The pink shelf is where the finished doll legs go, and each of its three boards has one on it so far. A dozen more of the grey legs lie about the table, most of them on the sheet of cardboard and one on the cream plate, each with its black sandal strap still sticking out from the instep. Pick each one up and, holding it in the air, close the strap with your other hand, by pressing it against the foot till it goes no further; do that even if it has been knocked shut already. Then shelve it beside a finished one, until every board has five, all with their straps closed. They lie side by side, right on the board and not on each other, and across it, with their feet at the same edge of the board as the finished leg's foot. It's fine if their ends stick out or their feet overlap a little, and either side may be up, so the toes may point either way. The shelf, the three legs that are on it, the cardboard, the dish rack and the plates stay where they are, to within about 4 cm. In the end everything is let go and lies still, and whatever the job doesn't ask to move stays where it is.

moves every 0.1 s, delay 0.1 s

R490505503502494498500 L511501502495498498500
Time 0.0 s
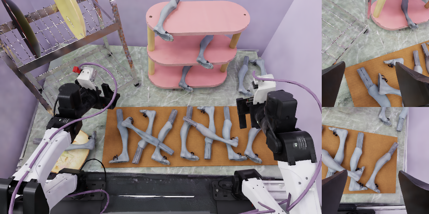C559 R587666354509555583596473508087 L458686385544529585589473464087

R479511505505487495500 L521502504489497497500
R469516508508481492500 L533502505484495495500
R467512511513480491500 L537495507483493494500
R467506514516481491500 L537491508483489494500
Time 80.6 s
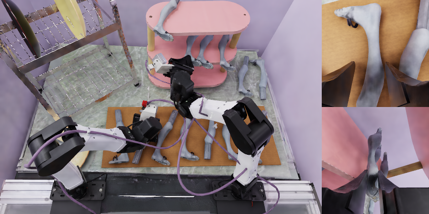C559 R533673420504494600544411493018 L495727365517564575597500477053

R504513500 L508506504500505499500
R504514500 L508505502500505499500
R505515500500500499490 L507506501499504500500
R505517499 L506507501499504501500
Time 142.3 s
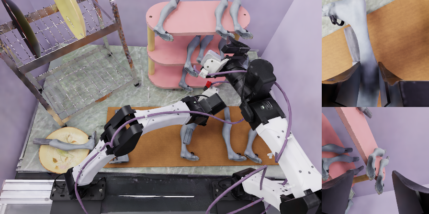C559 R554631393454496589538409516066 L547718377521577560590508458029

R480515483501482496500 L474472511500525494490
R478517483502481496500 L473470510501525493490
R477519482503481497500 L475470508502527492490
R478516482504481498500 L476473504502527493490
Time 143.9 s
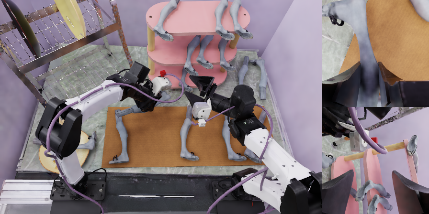C559 R529665376409504542511406534066 L498709382556580523541497409029

R474534474504481498500 L476485472503529490490
R474533474504481498500 L477486470503529489490
R475533474504481499500 L478486468503529489490
R474533472504482499500 L480486465503529488490
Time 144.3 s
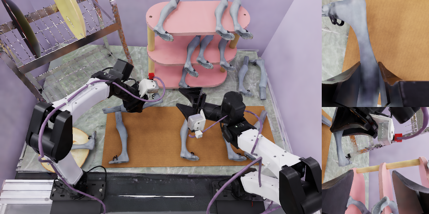C559 R522677370404507526503406535066 L487707379562578512523496403029

R474532472504482499500 L482486463502529487490
R477527473504483499500 L486487462502527487490
R478523476505485500500 L489487461502526487490
R481520478504487500500 L493487461502524486490
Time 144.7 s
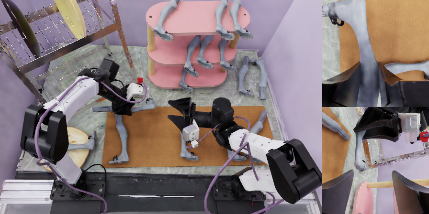C559 R514687364401509511495406535066 L479705373566575500504496400029

R482518479504488500500 L495486462501522486490
R486513482503490500500 L498487466500519487490
R488509485503492501500 L501488468500517487490
R490508487502494501500 L504488471500515487490
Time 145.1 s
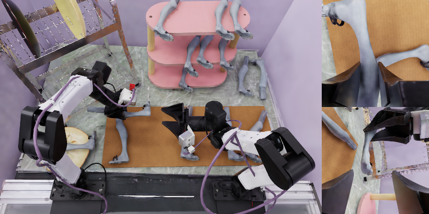C559 R509693360400510502492406532066 L474704367569572489487497401029

R491508489501495500500 L505487473500513487490
R492507490500496500500 L505488475500511487490
R493507491500497500500 L505488476499510487490
R492507492500497500500 L505488477499509488490
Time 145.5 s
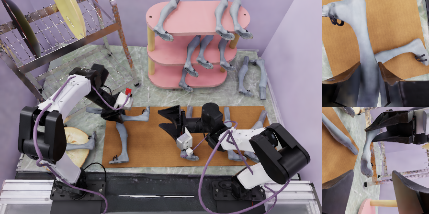C559 R506694357400509498491405530066 L472704364569570483477499403029

R493507493 L506488477499509488490
R495506495 L507489479498507488490
R497504496 L508489482498505489490
R499503498 L508490484498503489490
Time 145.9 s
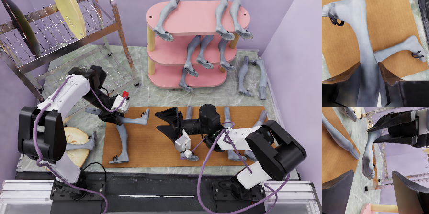C559 R504695356400509495490405530066 L471703361570569479471500404029

R499504498 L509490486498502490490
R500505498 L509490487497501490490
R500505498 L509491487497501490490
R500504498 L510491487497501490490
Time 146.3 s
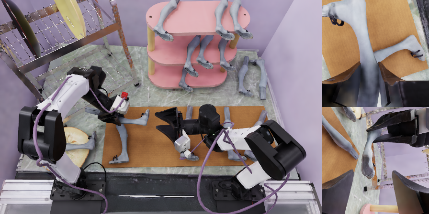C559 R504695356400508496491405529066 L471703360570568478469500405029

R500504498 L509491488498501491490
R500503498 L508491491499500493490
R501503499 L506492495499500495490
L504495498499500496490
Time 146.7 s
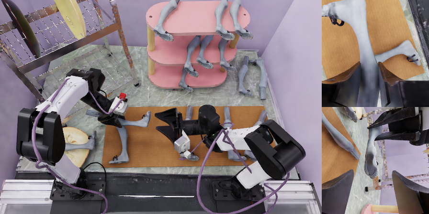C559 R503696355401509495490405530066 L473701357574563476469501405029

L502499500
L501501501
L500502502
L499503502
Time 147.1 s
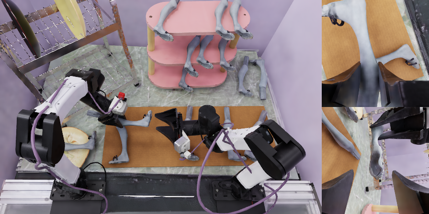C559 R504696355401509495490405530066 L474700357576561476468501405029

L499503502
L499503502
L499503502
L499502502
L499501502
hold
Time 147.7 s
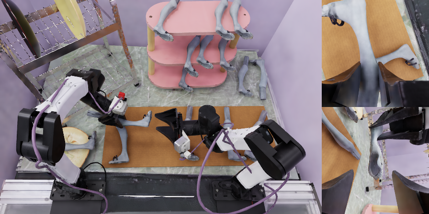C559 R504696355401509495490405530066 L474700357576561475469500405029

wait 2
R493500501
R486499503501501500500
R481499503
R479495503
R482488507504501503500
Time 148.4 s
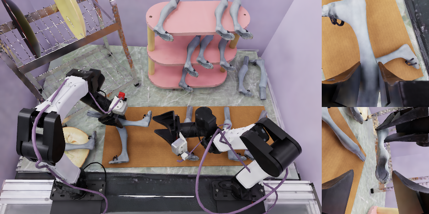C559 R501700354401512494487406533066 L474700357576561475469500405029

R484484509504501504500
R485483509504501504500
R485484507504500504500
R486485505504500504500
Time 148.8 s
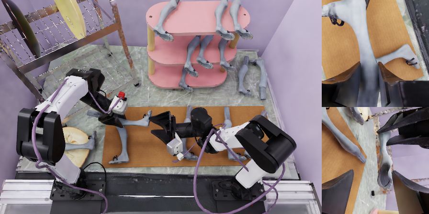C559 R498701354401512495487407533066 L474700357576561475469500405029

R487485505504500503500
R486486505504500503500
R487486505504499503500
R490487505503500503500
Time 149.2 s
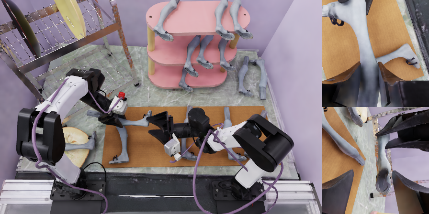C559 R495700354401512495487406532066 L473700357575561475469500405029

R493487505503500503500
R493486505503500503500
R493486505503500503500
R493486505503499503460
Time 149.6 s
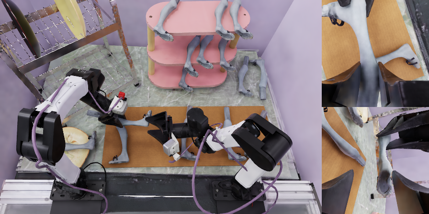C559 R495700354401512494487406532066 L473700357575561475469500405029

R494487505503500503460
R497492503502500502460
R500501500500500500471
R501502499500500499475
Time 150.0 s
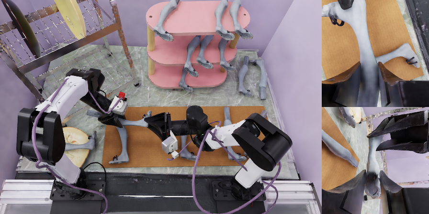C559 R493697355401509495490405529023 L473701357575561475468500405029

R501502499500499499478
R501502499500499499479
R501502499500500499479
hold
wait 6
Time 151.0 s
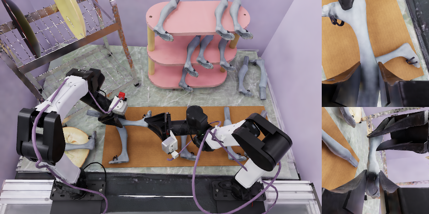C559 R493697355401509495490405529021 L473701357575561475468501405029

hold
hold
hold
hold
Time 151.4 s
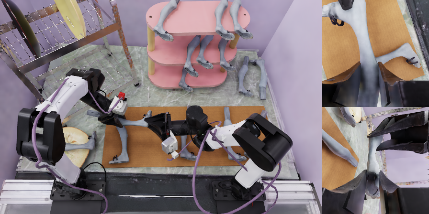C559 R493697355401509495490405528021 L473700357575561475468501405029

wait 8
L501500499500499500540
L501500499500499500540
L506503502501498503540
R499493501502500503490 L510506504502497506506
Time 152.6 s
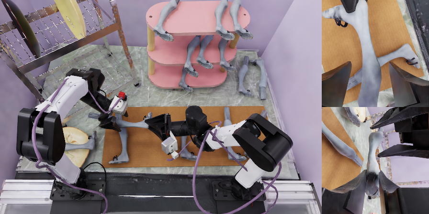C559 R494700355401513495486406533021 L474700358575561476469500405067

R498487502504500505490 L518509503503497509500
R498487502505500505490 L521511500504498511500
R498487502505500505490 L516513500503498511500
R498490502505499504490 L511514502503497511500
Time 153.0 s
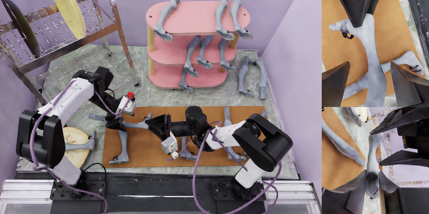C559 R494699355401512495487407533021 L481700357574564477469501405071

R498493501503499503490 L506514504503497510500
R499497501 L505514503503498510500
L505513501503499509500
L503513501503499509500
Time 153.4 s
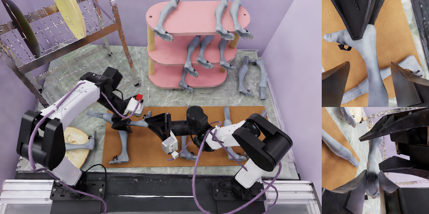C559 R493697355401509495490405530021 L485701357570567478470500405071

R499501499 L502512501503500508500
L502512500502501507500
L502512500502502506500
L501511501502501506500
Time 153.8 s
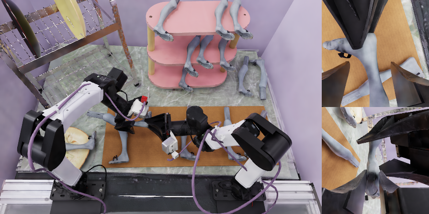C559 R493697355401509495490405530021 L487702356568569478469500405071

L499511503502501506500
L497511504502500506500
L497511505502500505500
L497510505502500505500
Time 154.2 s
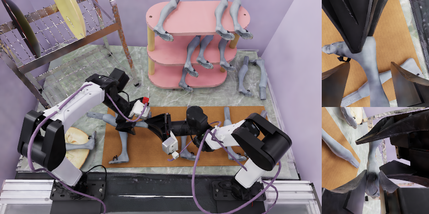C559 R493697355401509494490405530021 L488702356568570477468500405071

L497510505502500505500
L497509504502500505500
L498506503502500503500
L499503501
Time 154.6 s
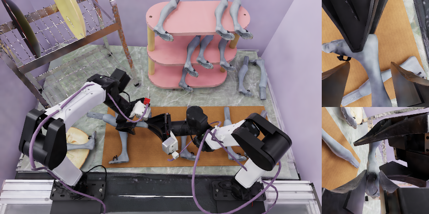C559 R493697355401509494490405530021 L487704357565573478468500405071

L499502500
L499501498
L499501497
L499501497
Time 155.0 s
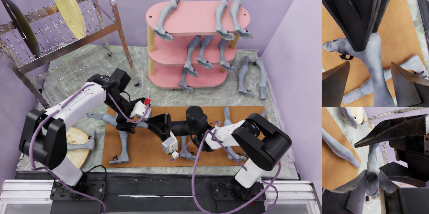C559 R493697355401509494489405530021 L487705357565574479468501405071

L500501498
L500500498
hold
hold
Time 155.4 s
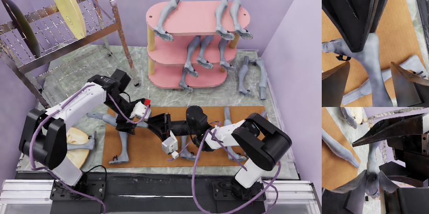C559 R493697355401509494489405530021 L487705357564574479468501405071

L501498500
L501497500
L501498500
L501498500
L501498500
L501498500
L501498500
L501498500
L504498497
L506498495
L508498494
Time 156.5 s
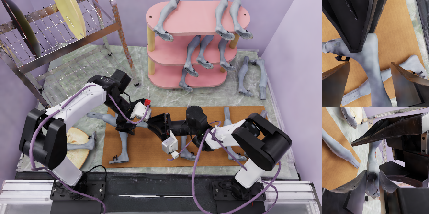C559 R493697355401509494489405530021 L487705357564574479468500405071

L507499494
L507500495
L508501494
R500498500 L507502493
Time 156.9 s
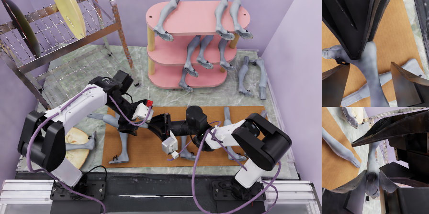C559 R493698355401510494489406531020 L489704355565573479468501405071

R500497500 L505502494
R500497500 L503502496
R500497500 L503502496
R500497500 L503502496
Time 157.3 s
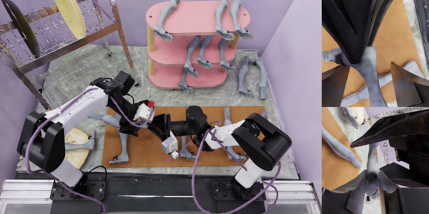C559 R493698355401510494488406531020 L490705355565574480469501405071

R500497501 L503502496
R500498501 L502501496
R500498501 L502501496
R500497500 L502500496
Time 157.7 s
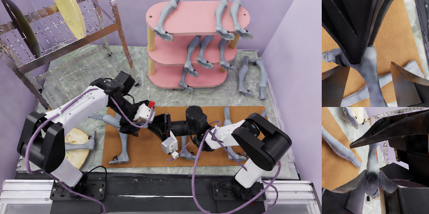C559 R493698355401510494488406531020 L490705355564574481470502405071

R500497500 L502500496
R500498501 L495490498
R500498501 L488480500
R500498501 L482466502498500499500
L477454504499498499500
R500503500 L474449504499496499500
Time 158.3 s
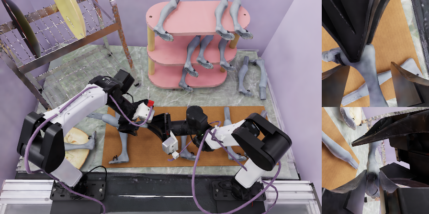C559 R493696354401508493490405529020 L489701355564574479468501405071

R501505500 L473448500499492500500
R501505500498501498490 L475449494498490501500
R501505500498501498490 L477450491498488501500
R501505500 L481462493497489501500
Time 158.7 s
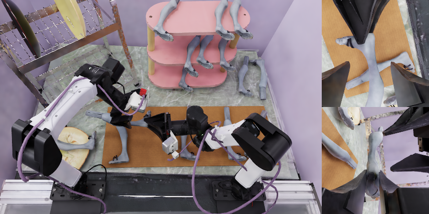C559 R493696355400508494491404528020 L484686355566573483472503404071

R502501501 L480463491496485502500
R503498502499502499490 L479463489494481502500
R503494502 L479460488495479502500
R505480506501505502490 L478462489495475503500
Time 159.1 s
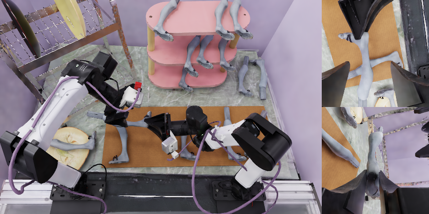C559 R493697355401510495489405530020 L481676351568572488482501402071

R508468510502508504490 L478469489494471505500
R512457514503511505490 L480485496492470508500
R515452518502513506490 L482497503492471509500
R515457519500513505490 L485503508493474509500
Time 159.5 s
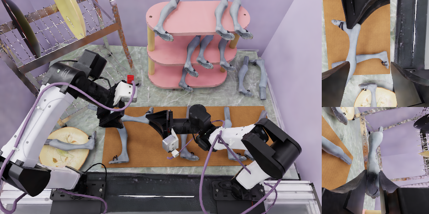C559 R495689357400507501494404527020 L478667346569573498503495400071

R517459520499514505490 L487510513495476509495
R518461519498515505490 L489514516496476508495
R519459518498516506490 L490517518497476508500
R520455519499516507490 L490516520498476508500
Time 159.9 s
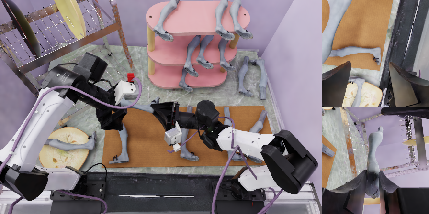C559 R499677361401501513502403525020 L476670345564577503521487403067

R521453519499516507490 L490515521498476508500
R521454520499516507490 L490515521499476507500
R522455520499517507490 L490515520499475507493
R523456519499517507490 L490515519499475507493
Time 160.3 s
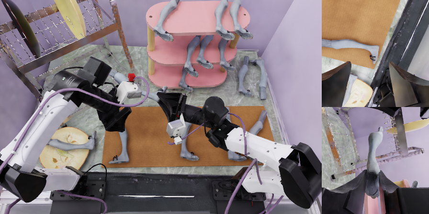C559 R504663365404494526512403522020 L475675346558581508538482409066

R523459518499517506490 L490513519499476507495
R524458520498518507490 L490514520499475507500
R525456521498519507490 L490516520499474507500
R524461519498517507490 L491515520500476507500
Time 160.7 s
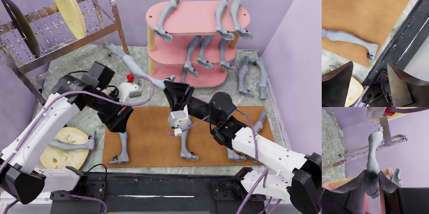C559 R509651369409489540520404519020 L474680346551585512554479418060

R526462521498518507490 L491516520499475507495
R528462523498520507490 L491516522499473507495
R524467520498517506490 L491515521500476506500
R526465523498519507490 L491519522499474507500
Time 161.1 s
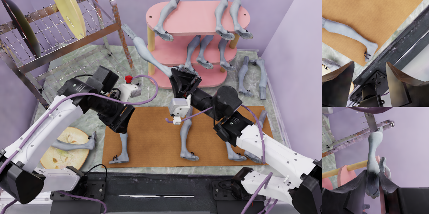C559 R515641374417486553526405515020 L473686347544589516569478431056

R528466526498521507490 L492522522498473508500
R524473522498518506490 L492518522500477507500
R525475528497520506490 L492521522499476508500
R525481532495521505490 L492523523498473509500
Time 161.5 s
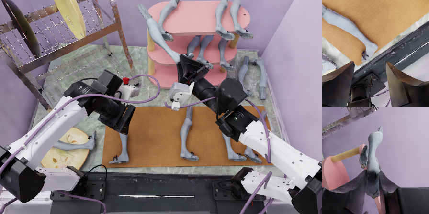C559 R520632379427482566533406510020 L473691347536591518581478445056

R527484540493524505490 L492528523497470510500
R530485543493527505490 L492531522496468510500
R531489544492528505490 L491531522497467510500
R531492545492528505490 L491530522497467510500
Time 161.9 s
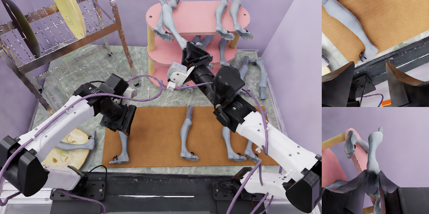C559 R526627390443484581536407508020 L473699349526595517592481466056

R532496545492528505490 L491529522498467511500
R532498544492528505490 L491530521497467511500
R526498530495521505490 L490522519500474509500
R524498526496519505490 L490520518500476509500
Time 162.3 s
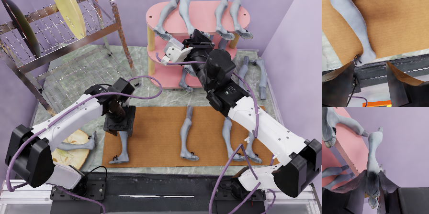C559 R533627404465491593539408505020 L473707350515598514599486492056

R522497522497518505490 L490518518501478509500
R521494523498517505490 L490520517501478509500
R517495518498514504490 L489517516501483508500
R517497515498512504490 L488514514502485508500
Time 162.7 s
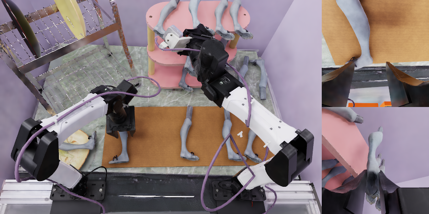C559 R537628410480494598540409503020 L473712351509599512599490509056

R515496513499511504490 L489512515502486508500
R514495513500510504490 L488513515502486508500
R513497512500509504490 L488513514501487508500
R512498511499508504490 L488512513502489508500
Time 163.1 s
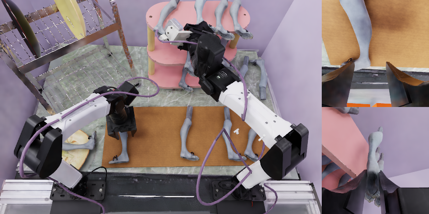C559 R540628414489496599541409501020 L473715351506599511598493518056

R511497510500508504490 L488511513502489508500
R510496510500508504490 L487512513502489508500
R510496509500507504490 L487511513502490508500
R508496507500505503490 L487510512502492508500
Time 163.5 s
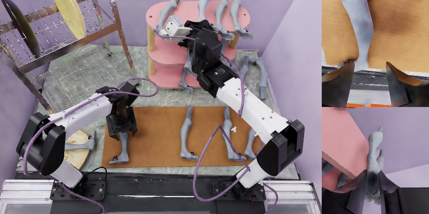C559 R541628417496497600541409500020 L473717351503599510597494525056

R507496504501504503490 L487507512503494508500
R506496503501503503490 L487506512503495507500
R505495503501502503490 L487505512503496507500
R504495503502502503490 L487505512503496507500
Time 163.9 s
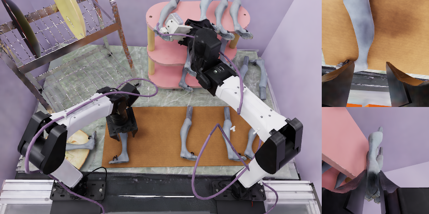C559 R542628417498498600541409499020 L473718351502600509596495527056

R504496502502501503490 L488505511503496506500
R503498501 L491502509503497505500
R501498501 L493500508503498503500
R500498500 L496499505
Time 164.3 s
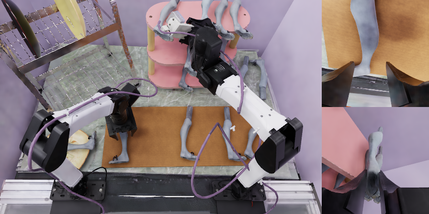C559 R543628418500498600543410498020 L471719353497599511596500529056

R499498500 L499499503
hold
hold
L502499500
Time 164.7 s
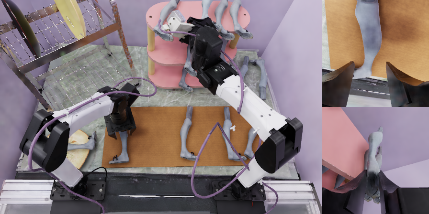C559 R544627418500497600544410497020 L470719354495599512595501530056

L502499500
R499502500 L502499500
R499503500
R499503500 L501499500
R500503500
R499503500
R499503500
R499503500
R500502500
R500502500
R500502500
R500502500
R499508502500500500490 L500512502499500499500
R498513504501500501490 L499522504
